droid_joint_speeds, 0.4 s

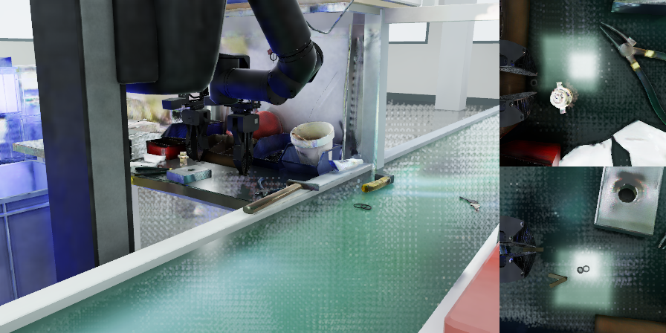R joints -42 -5 83 -90 53 79 90, 331 37 28, 0 0 -100, 100 5 0, 5. L joints -66 51 -90 -75 -52 -52 -45, 416 303 14, 0 1 -100, 0 100 1, 22. Camera -711 -795 364, 77 60 -24, 61 -79 0

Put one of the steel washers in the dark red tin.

[0.04, 0.01, -0.04, 0.05, -0.03, -0.04, -0.06, 0.78, 0.00, 0.00, 0.00, 0.00, 0.00, 0.00, 0.00, 1.00]
